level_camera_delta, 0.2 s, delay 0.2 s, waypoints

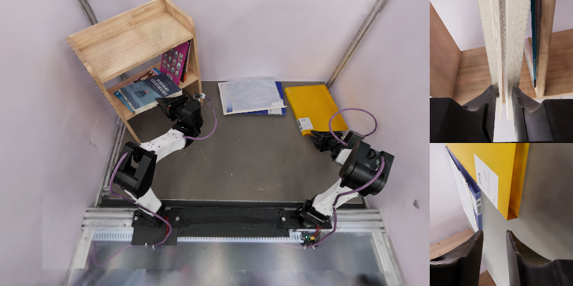R 453 886 528, -12 51 85, 6 86 -51, 26. L -234 672 564, -67 4 74, -9 99 -14, 16. Camera 938, -2 88 48, 100 2 0

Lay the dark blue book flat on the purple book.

R500500500499500501501 L493470513518505494484
